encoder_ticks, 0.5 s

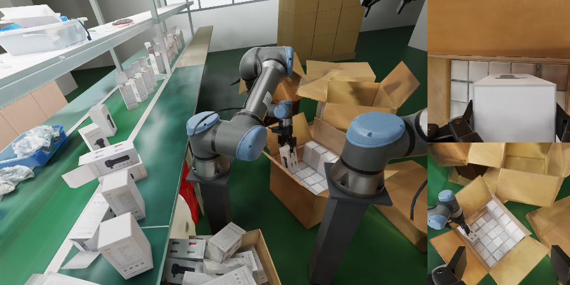R joints -72 -54 -111 -76 82 15, 376 -311 1176, 51 1 -86, 0 -100 -1, 88. L joints -103 -162 -78 -52 80 -144, 539 -66 421, -40 -9 -91, 67 64 -36, 75. Camera -566 5 1314, 76 29 -59, 26 -96 -13
1223,1438,781,1189,2981,2214,88,874,201,1165,1454,2955,414,75

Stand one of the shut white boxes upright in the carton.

1223,1438,781,1189,2981,2214,88,864,159,1182,1485,2960,415,75
